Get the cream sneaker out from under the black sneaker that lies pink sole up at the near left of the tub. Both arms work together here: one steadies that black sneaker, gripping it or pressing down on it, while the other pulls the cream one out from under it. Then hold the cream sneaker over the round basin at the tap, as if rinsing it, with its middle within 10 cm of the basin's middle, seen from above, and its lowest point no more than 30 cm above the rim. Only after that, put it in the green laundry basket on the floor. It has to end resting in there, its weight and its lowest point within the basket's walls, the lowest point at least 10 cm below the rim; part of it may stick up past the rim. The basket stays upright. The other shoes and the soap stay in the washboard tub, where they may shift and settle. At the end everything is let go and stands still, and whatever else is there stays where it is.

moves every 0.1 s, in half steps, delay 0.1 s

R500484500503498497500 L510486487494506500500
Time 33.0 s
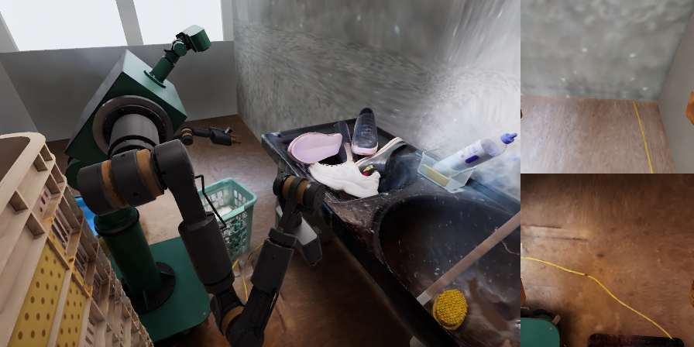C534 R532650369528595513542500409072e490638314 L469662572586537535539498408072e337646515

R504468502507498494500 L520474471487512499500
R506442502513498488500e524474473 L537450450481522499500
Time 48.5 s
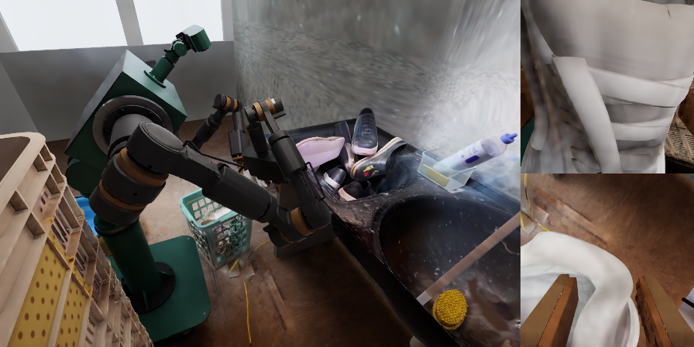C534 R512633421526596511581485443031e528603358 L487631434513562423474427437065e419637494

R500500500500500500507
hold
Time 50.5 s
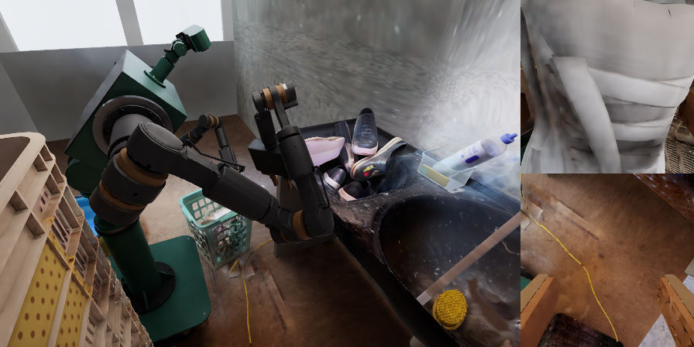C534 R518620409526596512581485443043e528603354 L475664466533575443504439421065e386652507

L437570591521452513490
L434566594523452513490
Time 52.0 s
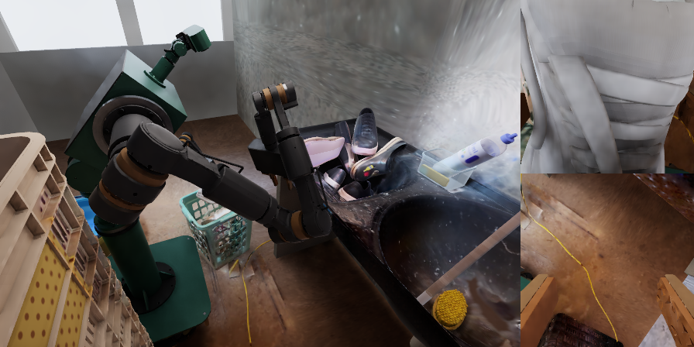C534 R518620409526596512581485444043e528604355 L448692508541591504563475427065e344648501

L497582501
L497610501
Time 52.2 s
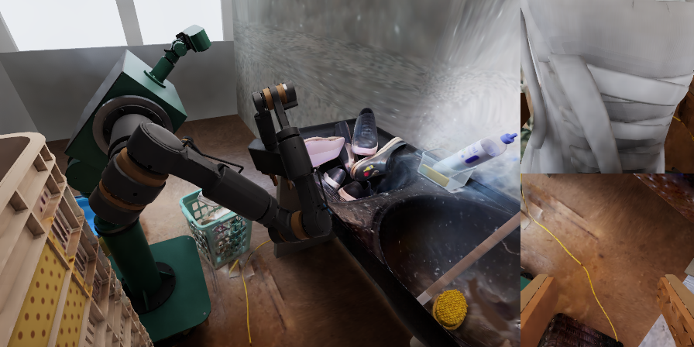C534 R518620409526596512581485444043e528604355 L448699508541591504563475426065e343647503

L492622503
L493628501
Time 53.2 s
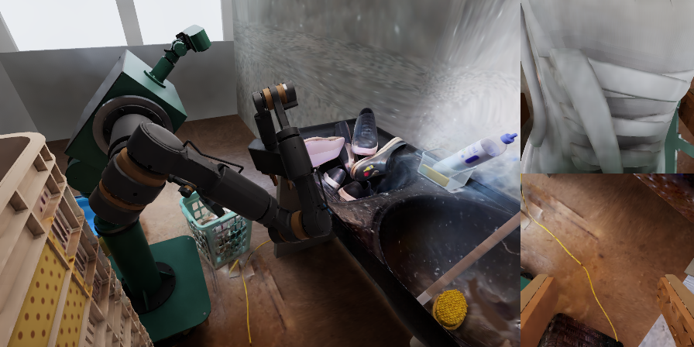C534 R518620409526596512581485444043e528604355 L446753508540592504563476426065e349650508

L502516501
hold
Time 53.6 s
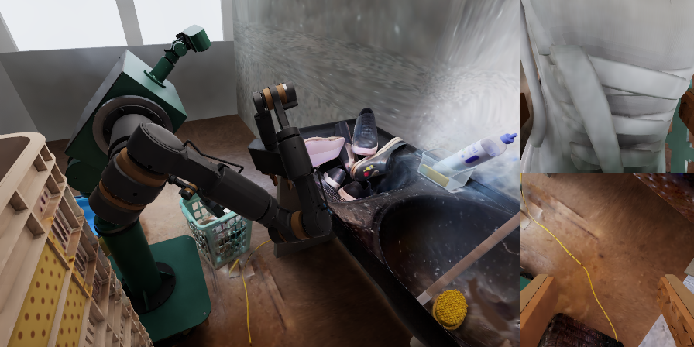C534 R518620409526596512581485444043e528604355 L447756508540592504563475427065e351650508

L499502502
L500504500
L500506500
L500506500
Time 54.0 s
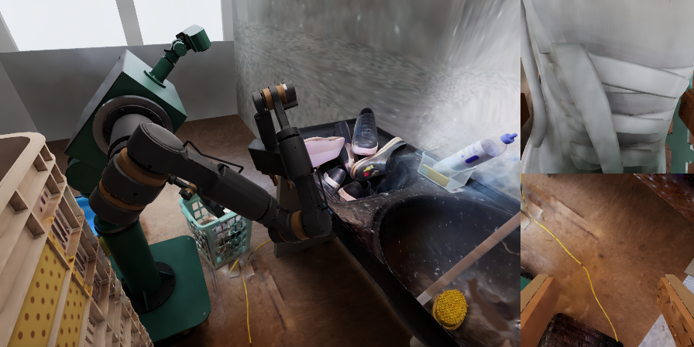C534 R518620409526596512581485444043e528604355 L447756508540591504563475427065e351651508

L500506500
L500506500
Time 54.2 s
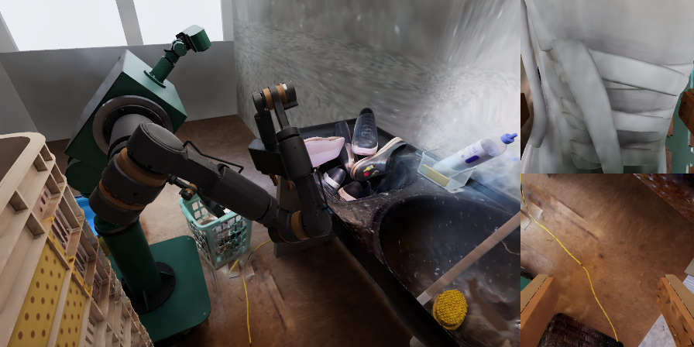C534 R518620409526596512581485444043e528604355 L447757508541591504563475426065e352651507

L499506502
L499504502
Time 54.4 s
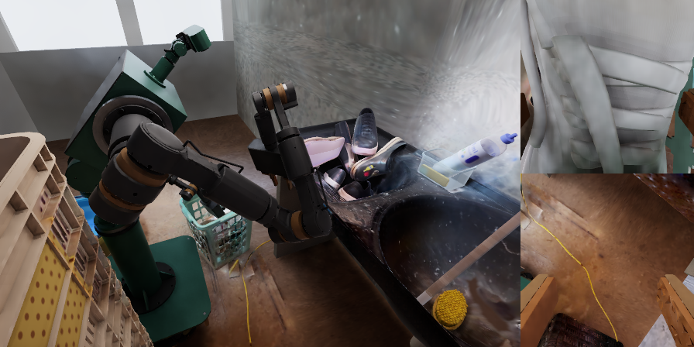C534 R518620409526596512581485444043e528604355 L447757508541591504563475427065e352651507

L500506500
L498506499
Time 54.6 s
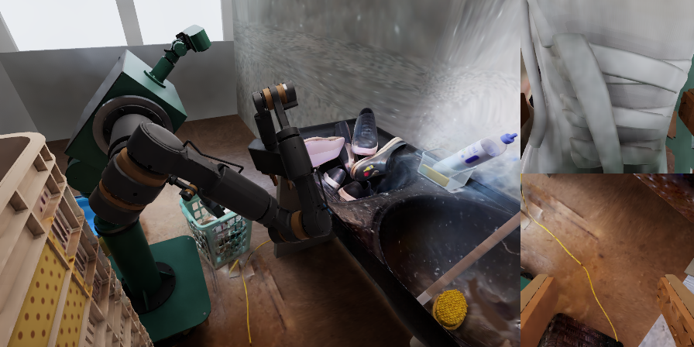C534 R518620409526596512581485444043e528604355 L447758508541591504563475427065e352651507

L500500500
L500500500
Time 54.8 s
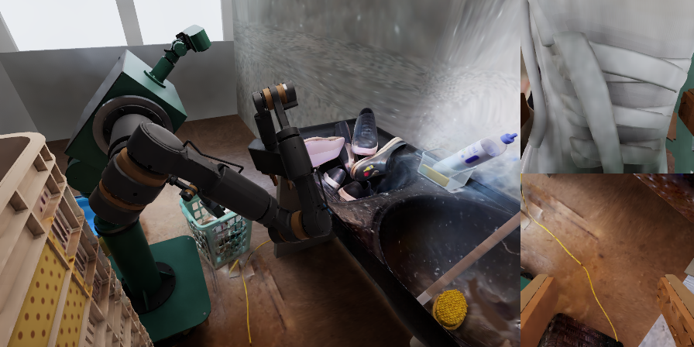C534 R518620409526596512581485444043e528604355 L448758508541591504563475427065e352651507

hold
hold
L500500500500500500514
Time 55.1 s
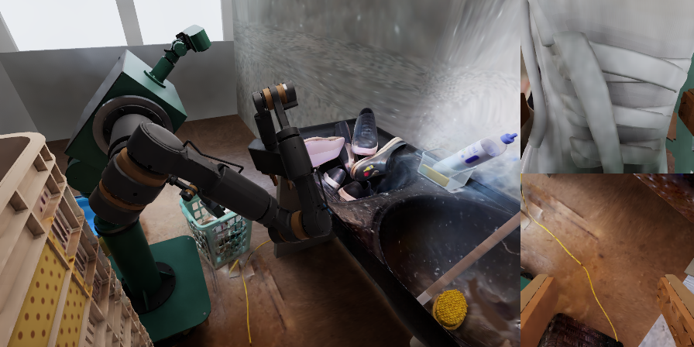C534 R518620409526596512581485444043e528604355 L448758508541591504563475427065e352651507

L500500500500500500508
L500500500500500500506
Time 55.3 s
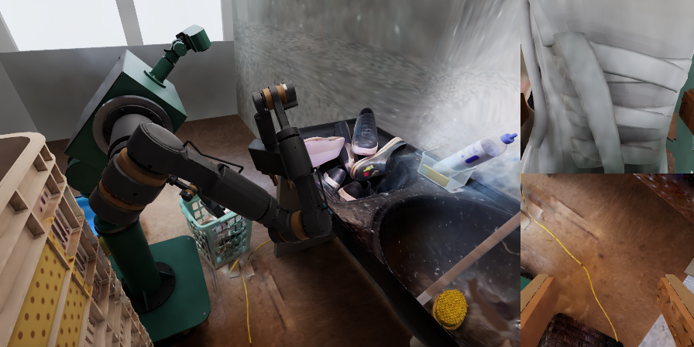C534 R518620409526596512581485444043e528604355 L448758508541591504563475427070e352651507

hold
hold
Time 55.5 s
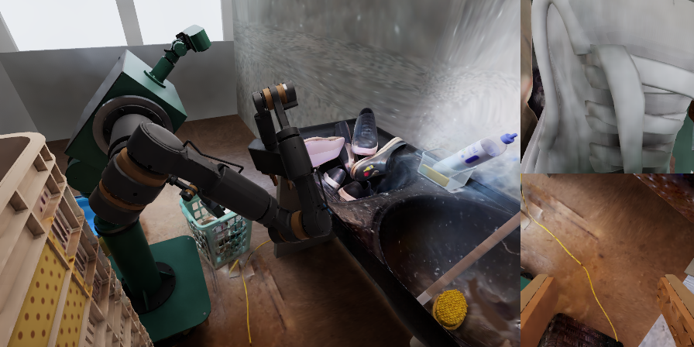C534 R518620409526596512581485444043e528604355 L448758508541591504563475427074e352651507

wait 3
L490480498
L481458499
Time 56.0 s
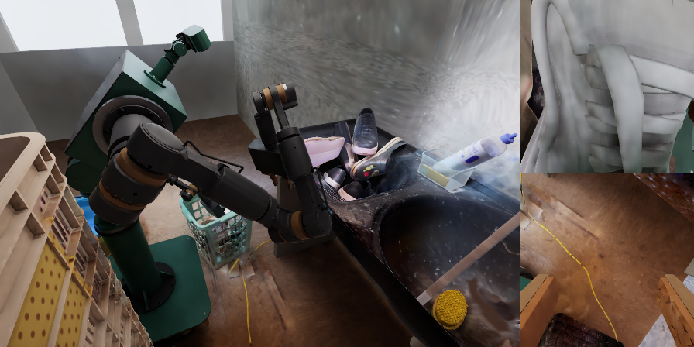C534 R518620409526596512581485444043e528604355 L448757509541591504563475427074e352651507

L472430495
L469410496
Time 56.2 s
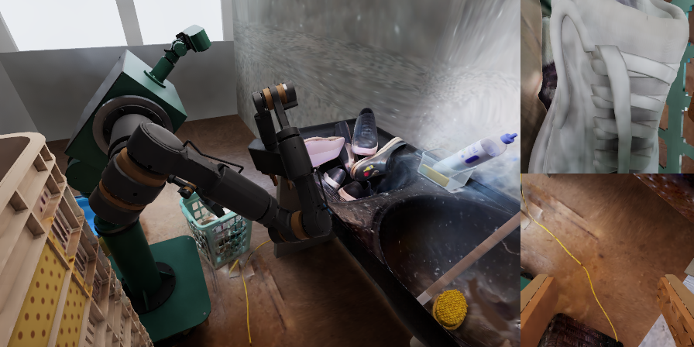C534 R518620409526596512581485444043e528604355 L446751509541591504563475427074e347649507

L476392497
L482380497
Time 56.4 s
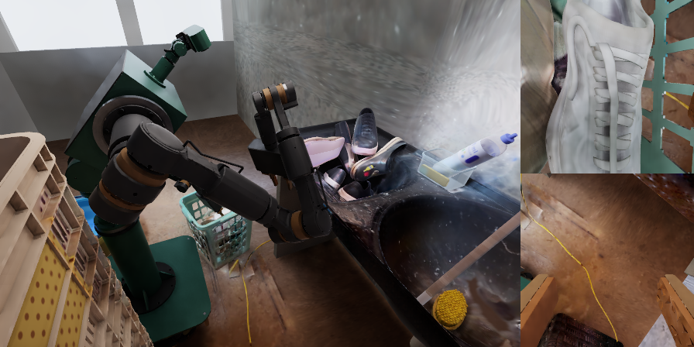C534 R518620409526596512581485444043e528604355 L443741509541591504563475427074e341647506

L488388497
L490398498
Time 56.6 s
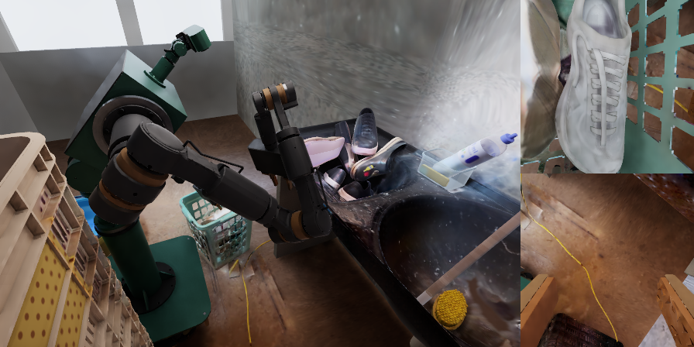C534 R518620409526596512581485444043e528604355 L441728508541591504563475427074e336645505

L493426497e485486474
L494452498e490490477
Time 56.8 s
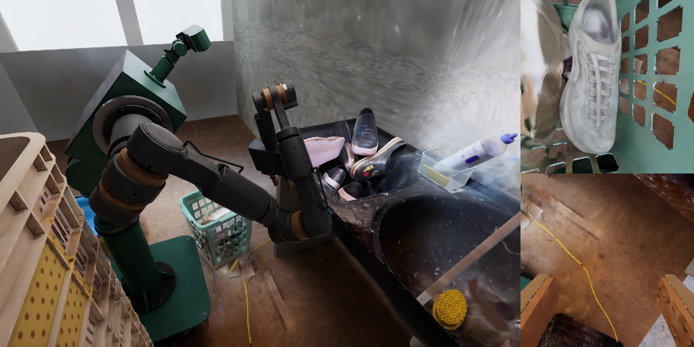C534 R518620409526596512581485444043e528604355 L440718509541591504563475427074e334644504

L496478498
L501494498
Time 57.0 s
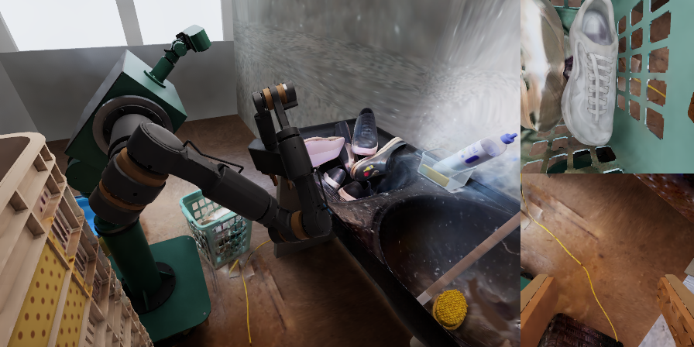C534 R518620409526596512581485444043e528604355 L440714509541591504563475427074e333643502

hold
hold
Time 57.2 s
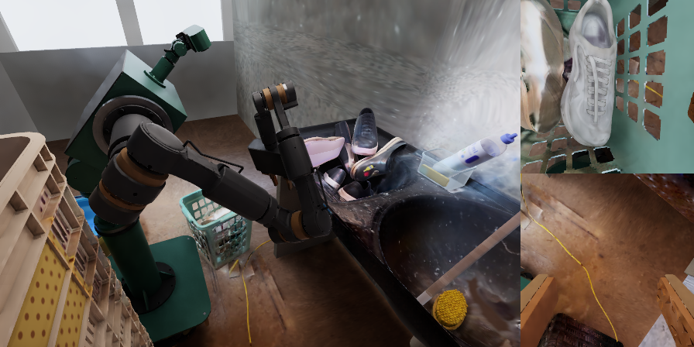C534 R518620409526596512581485444043e528604355 L440713509541591504563475427074e333643502

hold
hold
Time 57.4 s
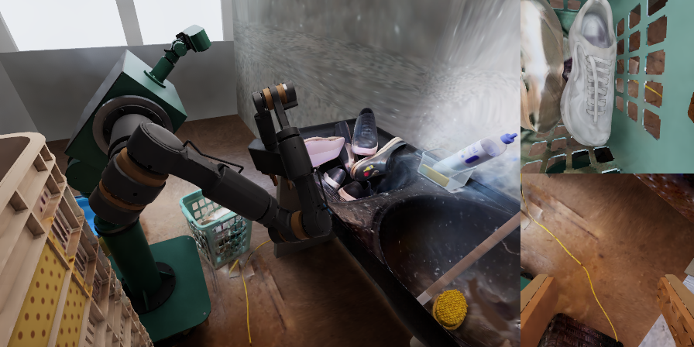C534 R518620409526596512581485444043e528604355 L440713509541591504563475427074e333643502

hold
hold
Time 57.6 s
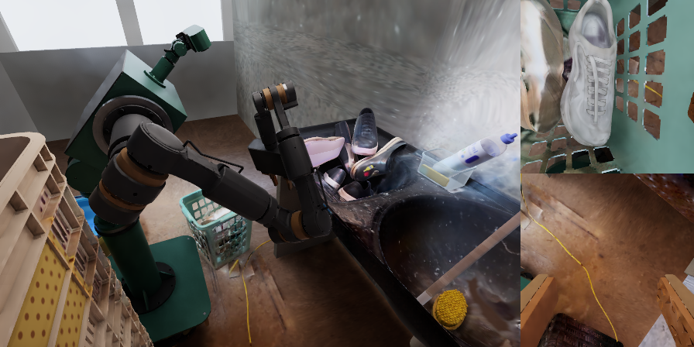C534 R518620409526596512581485444043e528604355 L440713509541591504563475427074e333643502

hold
hold
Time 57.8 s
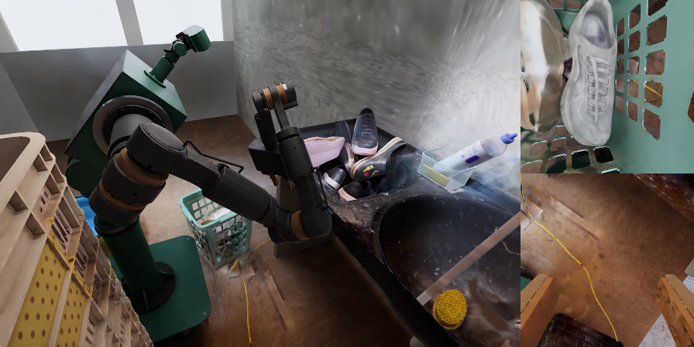C534 R518620409526596512581485444043e528604355 L440713509541591504563475427074e333643502

hold
hold
